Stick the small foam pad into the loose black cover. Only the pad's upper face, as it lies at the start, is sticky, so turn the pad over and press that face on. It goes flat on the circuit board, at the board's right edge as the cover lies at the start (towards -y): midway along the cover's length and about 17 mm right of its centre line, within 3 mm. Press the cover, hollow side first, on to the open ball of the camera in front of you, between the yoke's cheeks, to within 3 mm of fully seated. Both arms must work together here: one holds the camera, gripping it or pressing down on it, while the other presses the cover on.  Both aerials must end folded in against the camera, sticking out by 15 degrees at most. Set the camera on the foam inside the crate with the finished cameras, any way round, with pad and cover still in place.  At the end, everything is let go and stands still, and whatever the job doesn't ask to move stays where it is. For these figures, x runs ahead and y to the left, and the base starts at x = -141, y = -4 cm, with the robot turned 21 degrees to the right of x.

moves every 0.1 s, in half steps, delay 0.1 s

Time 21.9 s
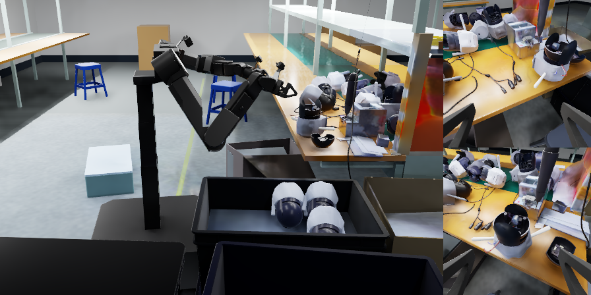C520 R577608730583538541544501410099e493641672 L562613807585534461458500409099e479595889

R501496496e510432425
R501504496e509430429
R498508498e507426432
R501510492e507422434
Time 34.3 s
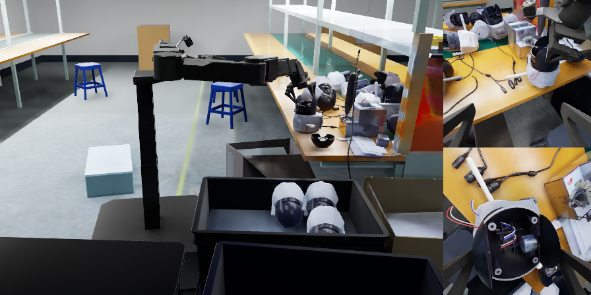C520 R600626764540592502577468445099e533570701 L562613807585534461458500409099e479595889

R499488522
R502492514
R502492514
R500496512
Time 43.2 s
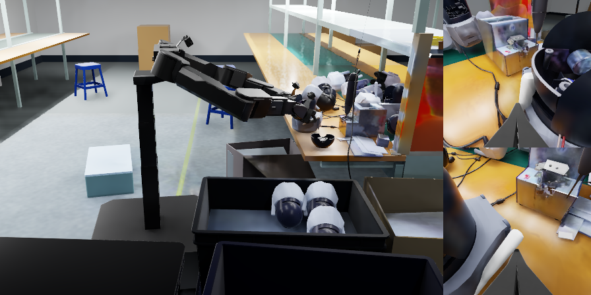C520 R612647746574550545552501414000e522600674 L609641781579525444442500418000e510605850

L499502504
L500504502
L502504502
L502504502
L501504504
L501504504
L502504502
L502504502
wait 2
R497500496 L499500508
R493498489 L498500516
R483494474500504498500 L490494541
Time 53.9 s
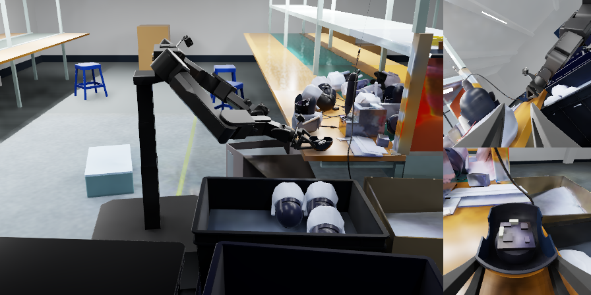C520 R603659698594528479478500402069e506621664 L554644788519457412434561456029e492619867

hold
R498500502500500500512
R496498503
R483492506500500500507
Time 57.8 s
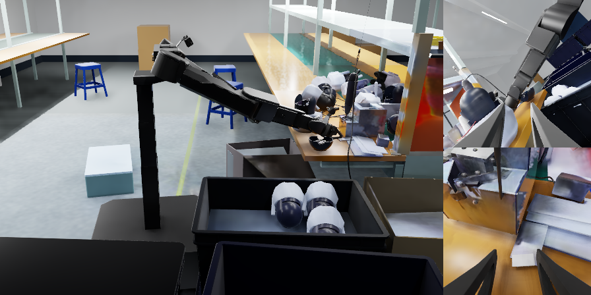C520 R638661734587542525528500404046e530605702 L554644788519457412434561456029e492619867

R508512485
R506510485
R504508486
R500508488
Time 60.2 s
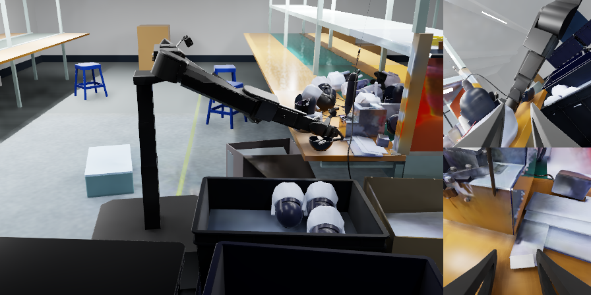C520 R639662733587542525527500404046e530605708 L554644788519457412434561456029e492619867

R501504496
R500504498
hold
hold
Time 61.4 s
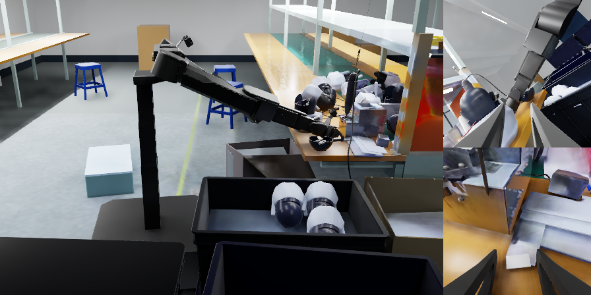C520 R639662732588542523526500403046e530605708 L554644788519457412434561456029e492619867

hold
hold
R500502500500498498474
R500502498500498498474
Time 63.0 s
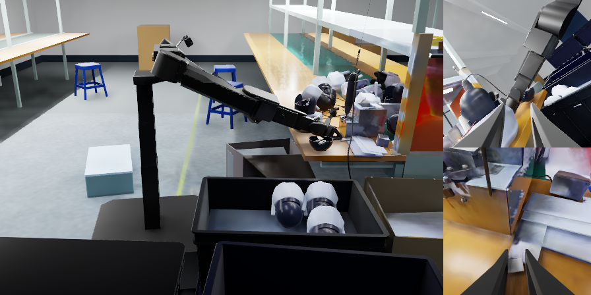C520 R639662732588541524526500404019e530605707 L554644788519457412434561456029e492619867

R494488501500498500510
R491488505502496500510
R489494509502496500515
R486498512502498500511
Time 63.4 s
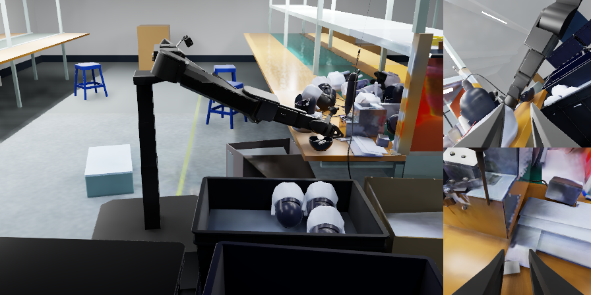C520 R639658731588541523526499403032e530604702 L554644788519457412434561456029e492619867

R484504512502498500512
R485506508502496500507
R489506505
R494506501
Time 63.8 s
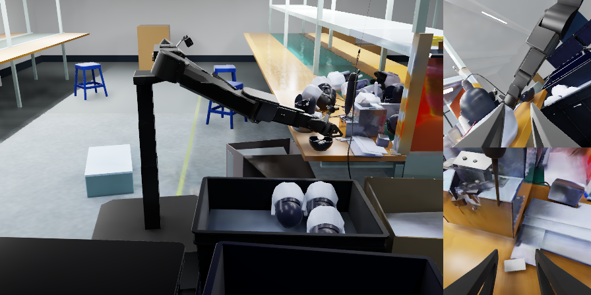C520 R637658733588540524527499404043e529605698 L554644788519457412434561456029e492619867

R494508501
R496508499
R494508499
R496508497
R496508499
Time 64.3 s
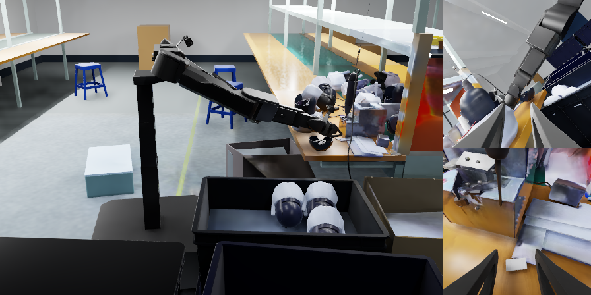C520 R637658733588540525527499404043e529605698 L554644788519457412434561456029e492619867

R498506498
R498504498
hold
hold
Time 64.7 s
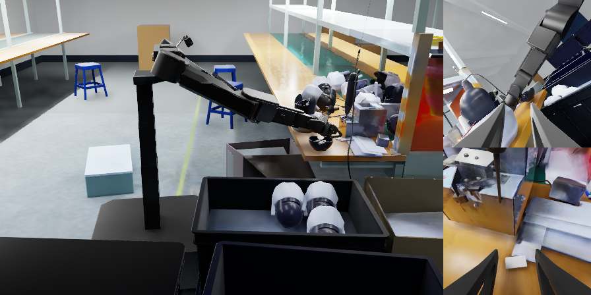C520 R637658733588541525527500404043e529605697 L554644788519457412434561456029e492619867

hold
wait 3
R502508502496498503500
R502514502491496507500
R506514499489496505500
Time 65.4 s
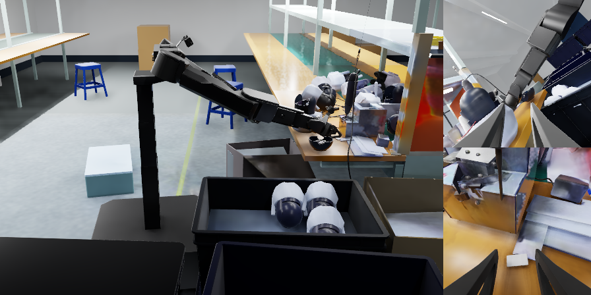C520 R636660733587543525528500404043e529605698 L554644788519457412434561456029e492619867

R507512505492496503500
R508512513492496503500
R508506513492498499500
R509504507492500499500
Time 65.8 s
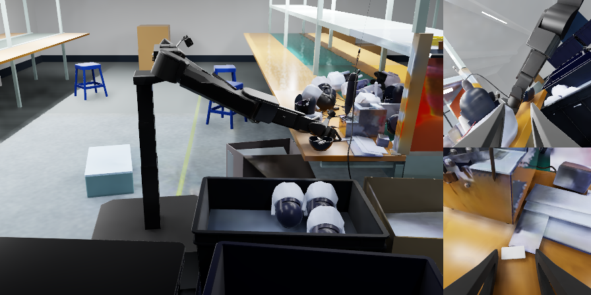C520 R636664732585547526530499405043e529605701 L554644788519457412434561456029e492619867

R505504509
R503502506
R503498508
R503496508
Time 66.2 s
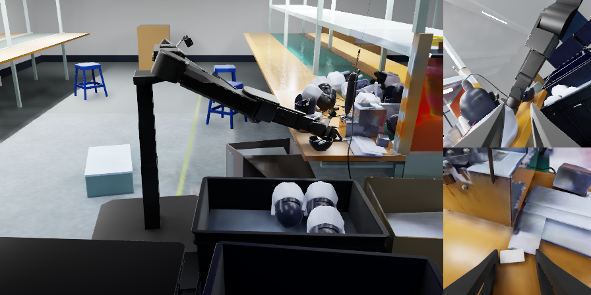C520 R637664732585546525529498404044e530605704 L554644788519457412434561456029e492619867

R503496508
R503498508
R503500510
R501500508
R499502506
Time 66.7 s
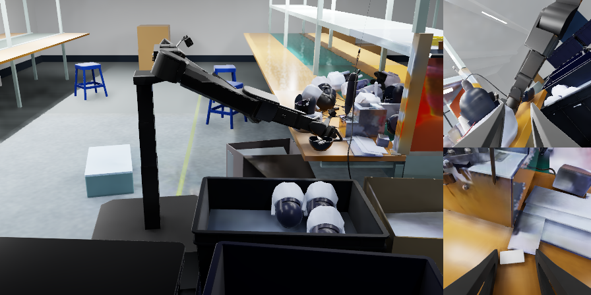C520 R637664732585547524530496405044e530605704 L554644788519457412434561456029e492619867

R499500506
hold
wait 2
R500502502500500500476
R500502502502500498476
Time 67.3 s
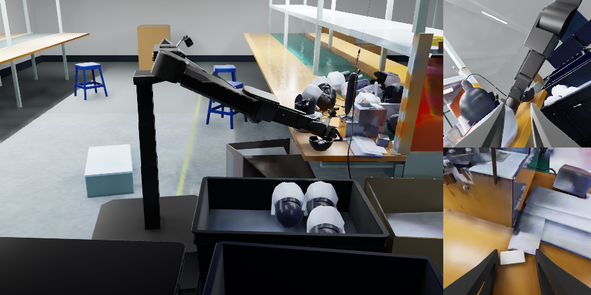C520 R637664732585547524530495405038e530605704 L554644788519457412434561456029e492619867

R500502498502500498487
R500502498500500500495
R503500496500500500495
R503500496500500500495
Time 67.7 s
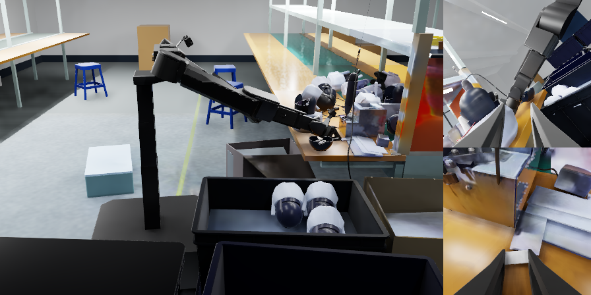C520 R637664733585547525531496405026e530605704 L554644788519457412434561456029e492619867

R501502496500502500505
R501504496
hold
hold
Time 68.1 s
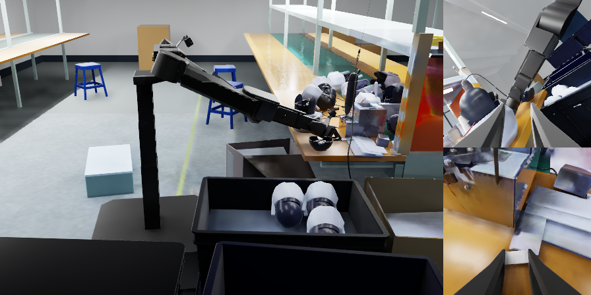C520 R637664733585547524530495405026e530605705 L554644788519457412434561456029e492619867

hold
hold
R500498500
R500492500
R495480495
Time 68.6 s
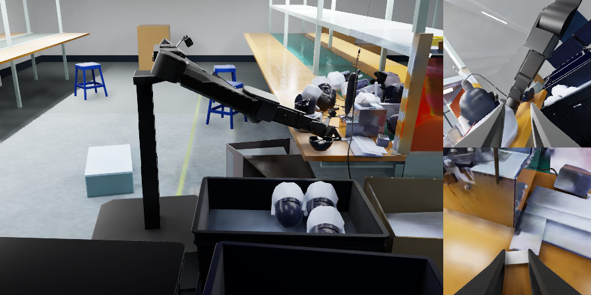C520 R637663733585547524530495405026e530604703 L554644788519457412434561456029e492619867

R491470495
R479456477
R469448476
R447442489506492497500
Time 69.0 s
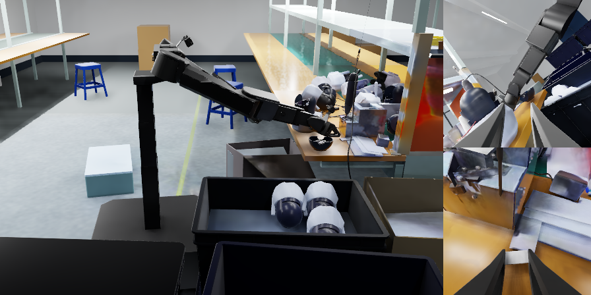C520 R634656730585548522528493404026e527603691 L554644788519457412434561456029e492619867

R432440499512490498500
R406450507522486499500
R392462510526484500500
R379470514530482500500
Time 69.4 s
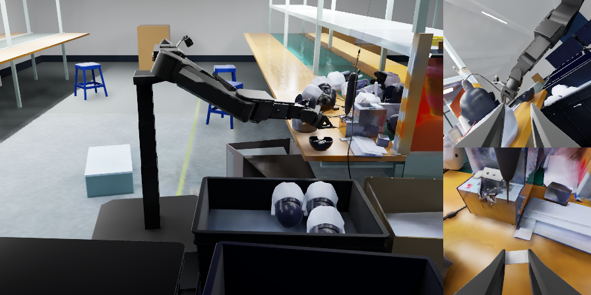C520 R622647729584544530533501406026e521602674 L554644788519457412434561456029e492619867

R375466517534480501500
R377462526538478499500
R383464529540478499500
R393470544544476500500
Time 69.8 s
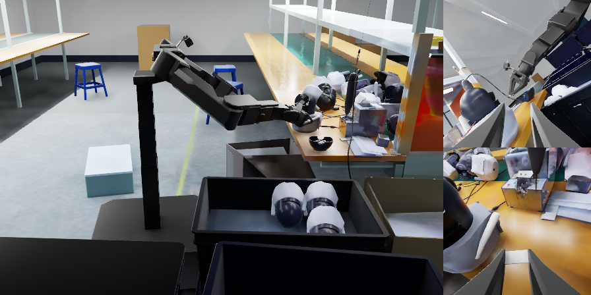C520 R597640734578533553546527415026e508606656 L554644788519457412434561456029e492619867

R402476555549474499500
R411482565552474501500
R415488565552474503500
R420486570552474501500 L500500498
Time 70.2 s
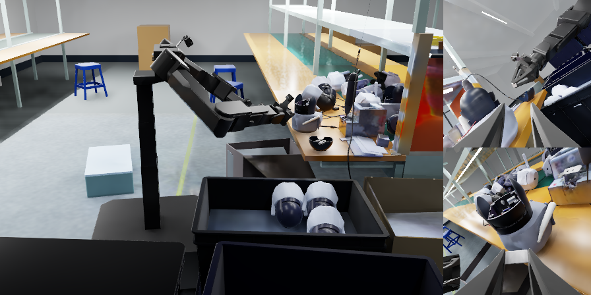C520 R579635746566508575561553441026e501612653 L554644788519457412434561456029e492619867

R421486576554474501500
R427490577550476503500 L504494488500502498500
R439496562544480504500 L505488478502504498500
R465500536530488504500 L510480459504508497500
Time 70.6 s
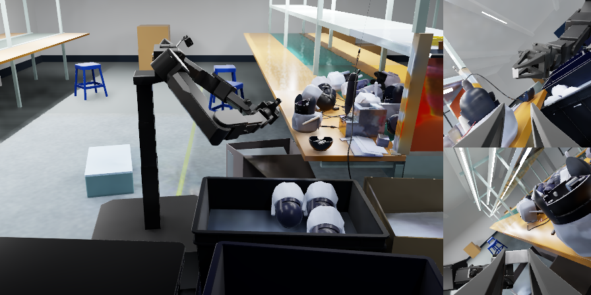C520 R564630761551481584570566472026e499621657 L554644788519457412434561456029e492619867

R483504520520494505500 L513468447507510495500
R497502504510500501500 L518460440507510495500
R505506497 L516462440507512495500
R505506495 L512468443507512495500
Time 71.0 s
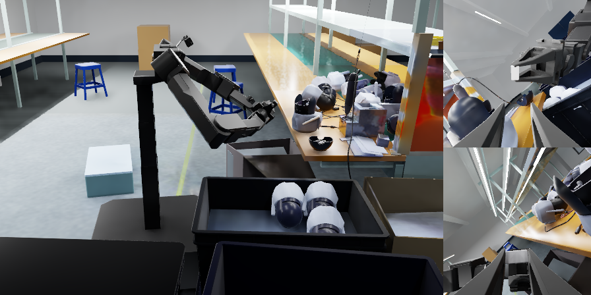C520 R560630765547472584570569484026e499626661 L557638778513461409433564463029e497616863

R505506495 L513470447507510495500
R503506494 L513480465506506497500
R503506494 L509488479506504497500
R503506496 L506494489
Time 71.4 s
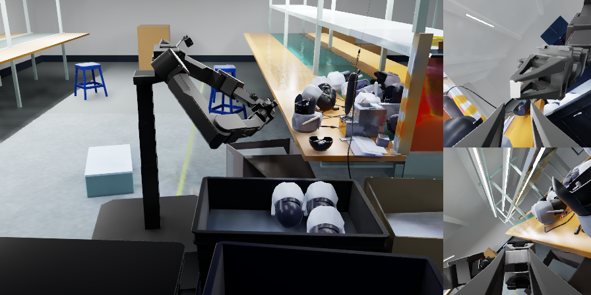C520 R560630765547472583570569484026e499626661 L559634771507464407432567469029e501613859

R502504498 L503498492
L503498494e501506496
L503498494
L505496495
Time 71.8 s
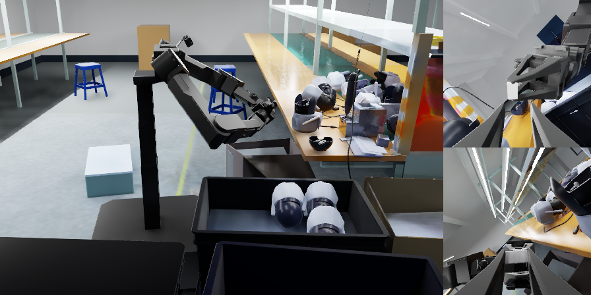C520 R560630765548472583570570484026e499626661 L558635770506466406432568471029e502613859

L505496495
L503500496
hold
hold
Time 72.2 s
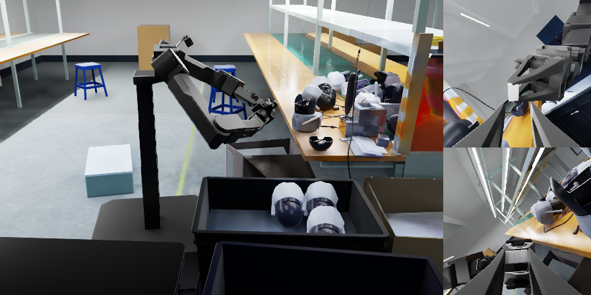C520 R560630765548472583570570484026e499626661 L559634769506466406432568471029e502613858

hold
hold
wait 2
L499498496496496501500
L499492494492492501500
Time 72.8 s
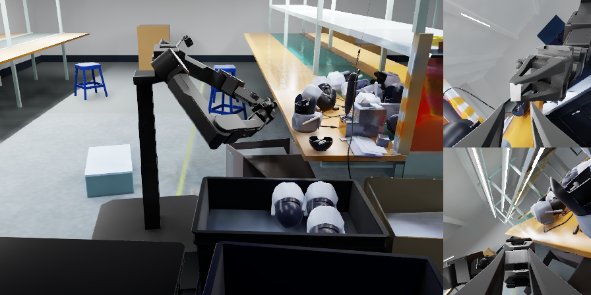C520 R560630765548472583570570484026e499626661 L560634770508466406433568470029e502613858

L492490487488492502500
L486492482488492502500
L487492480492496501500
L489494480
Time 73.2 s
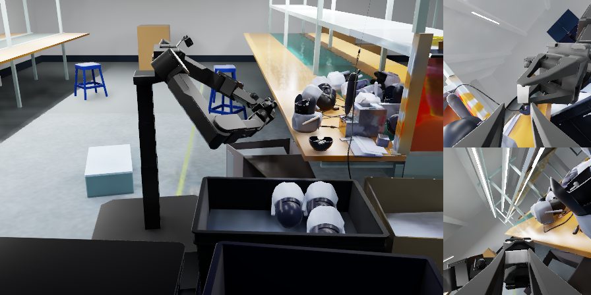C520 R560630765548472583570570484026e499626661 L560632768514461409435565461029e501615858

L492494483
L494496487
L495496489
L495496493
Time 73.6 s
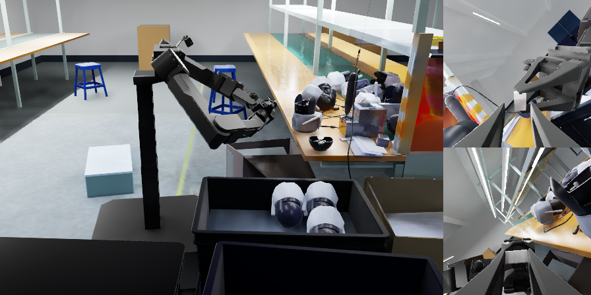C520 R560630765548472583570570484026e499626661 L560631766514461409435565461029e501616857

L495496495
L496498497
L494498497
L494498497
L494498497
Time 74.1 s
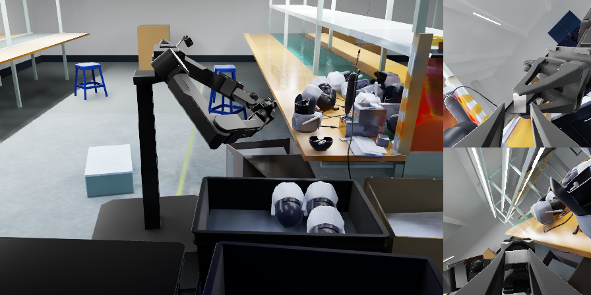C520 R560630765548472583570570484026e499626661 L560631765514460409435565461029e501616857

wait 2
L500504502
hold
L500504502
hold
L500504502
L500504502500500502478
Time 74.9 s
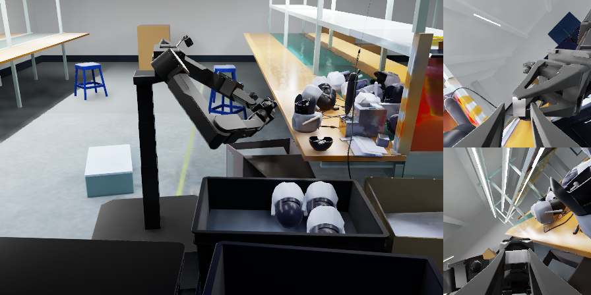C520 R560630765548472583570570484026e499626661 L559631765514460409435565461029e501616857

L500504502500500500478
L500504500500500500489
R498504498 L502502502
R500504500 L502504502
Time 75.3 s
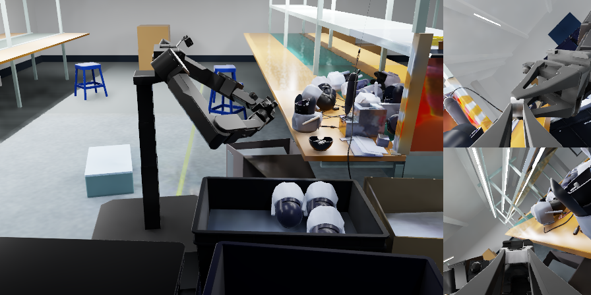C520 R560630765548471583570570484026e499626661 L559631765514459410434564461012e501616857

R500504498
L502502500500500500504
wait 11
R500502500500500500514
R498502500500500500509
R493506491500500500513
R488508482500498500507
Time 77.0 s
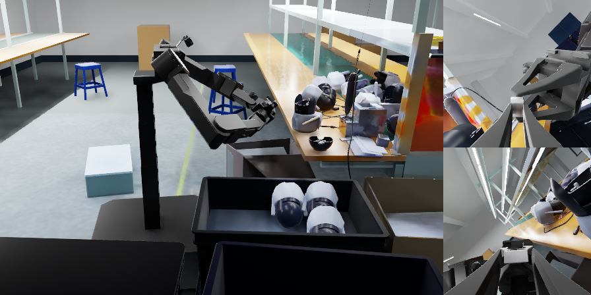C520 R560630765548471583570570484037e498626660 L559630765514459410434564461012e501616857

R483516459498502502505
R482520441496506501500
R487520430488512502506 L499508510
R498516425480520501506 L497512520
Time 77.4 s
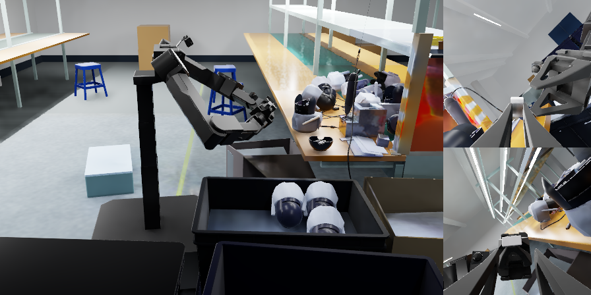C520 R558635755552476582567571478043e494623654 L559630765513459410434564461012e501616858

R517502418472530500512 L493520533499500504500
R530500415466536501510 L491530551501500508500
R533492418464538501514 L483538554495500524500
R535490422464540501510 L476540545491502539500
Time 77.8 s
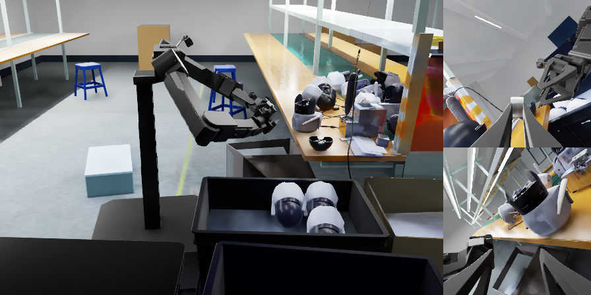C520 R565640737573499568553564444058e488616645 L558632772515457411430559460012e498617861

R537486422464540499514 L462538527484508556500
R536482426464538497510 L455528516477510567500
R543478423462538497514 L450524509476512571500
R545480423462538499510 L448526509476512573500
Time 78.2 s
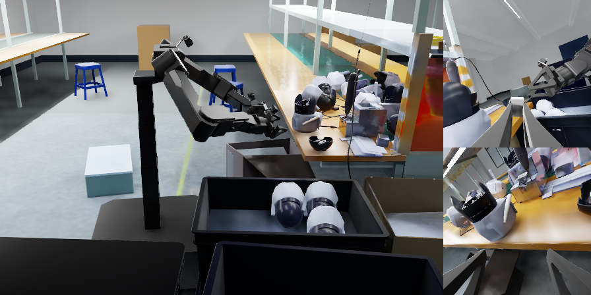C520 R571644722589516543531547418073e487611642 L553638776529455415411521458012e492620866

R546488426462538499513 L448524511476510573500
R548492432464538499509 L446524509476512573500
R551510452467534502508 L442524508476514571500
R558520474469532502505 L445524507476512573500
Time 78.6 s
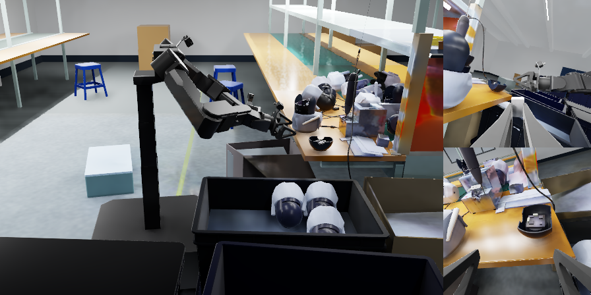C520 R580643703596525508503521402088e491608644 L546641779548461421414463466012e484623872

R562528488473528502500 L445526505479512566500
R561530496478522501500 L441528500480514558500
R549522497484516500500 L456522498486510543500
R535514497490510499500 L466516497493508525500
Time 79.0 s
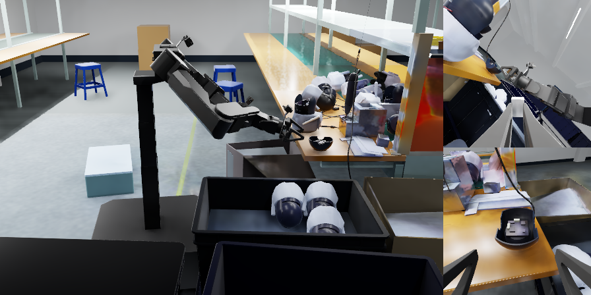C520 R590649700595527486484504401091e502612653 L539644780558472424438424480012e479623877

R521500497494504497500 L478512499496504514500
R512496502 L484514500501502506500
R507490505 L488514500
R507490505 L490514501
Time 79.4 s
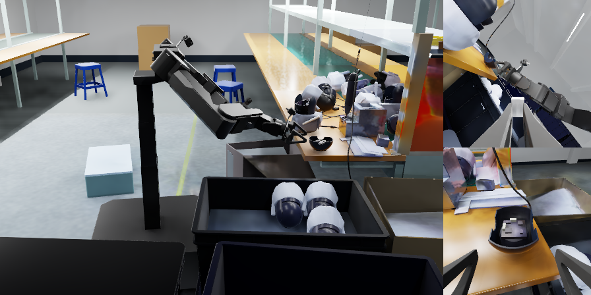C520 R593651699595527482481501402091e504613656 L537643780558474423443420484012e478623878

R507490507 L490514503
R507490505 L490514503
R507492505 L492510501
R503498505 L496506499
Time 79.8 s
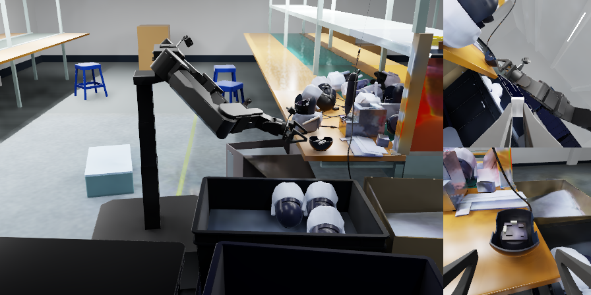C520 R593650699595526482481501402091e504612656 L536645780558475423444419483012e477623878

hold
hold
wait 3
R508506497
R517510496
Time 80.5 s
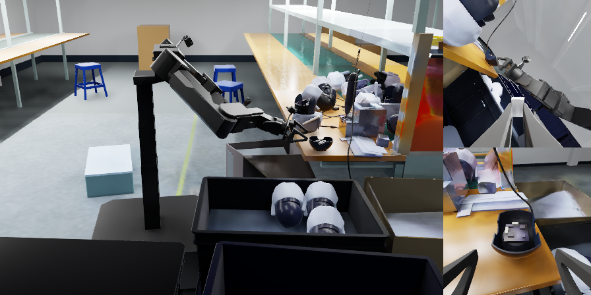C520 R594650700595526483482501402091e505613657 L536645780558475423444419484012e477623878

R527516494500502502500
R531516492
R527514492
R519514491
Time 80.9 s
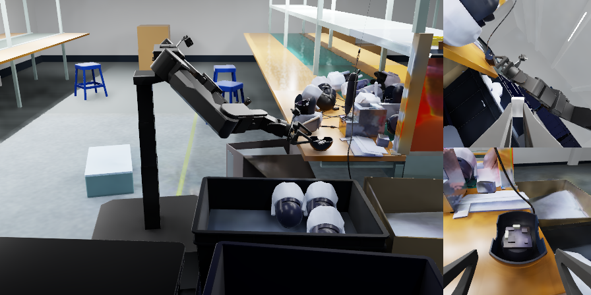C520 R599652699595526482481501402091e507613659 L536645780558475423444419484012e477623878

R517514492
R517512494
R517510496
R513506496
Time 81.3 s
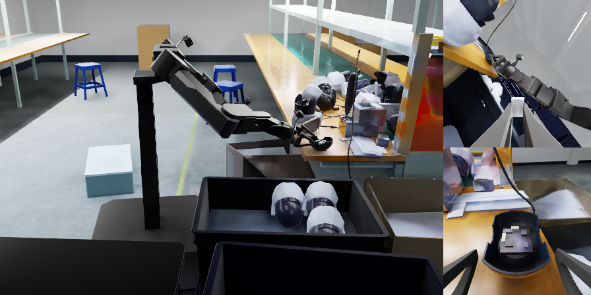C520 R602654698595527482481501402091e508614661 L536645780558475423444419484012e477623878

R511506495
R513508496
R510510497
R506506499
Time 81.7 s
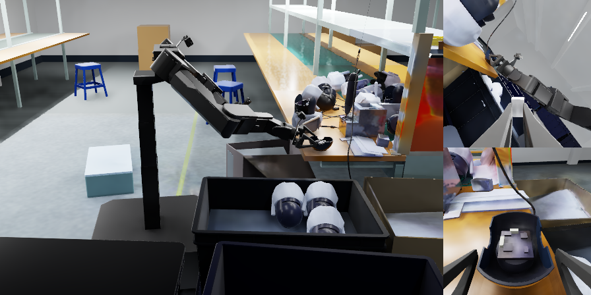C520 R604656698595527482481500402091e508614661 L536645780558475423444419484012e477623878

hold
hold
hold
R502500498500500500480
